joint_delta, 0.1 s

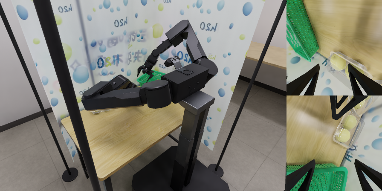R joints 60 157 -38 -100 -54 23 6, 454 -84 194, 21 41 -89, 82 41 39, 85. L joints 71 -37 -81 110 -35 -55 12, 424 50 132, 25 -55 -80, -6 82 -58, 62. Camera -484 703 864, 63 -53 -56, -65 -76 0

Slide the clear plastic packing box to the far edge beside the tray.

R500500500500500500500499 L500500500500500500500528
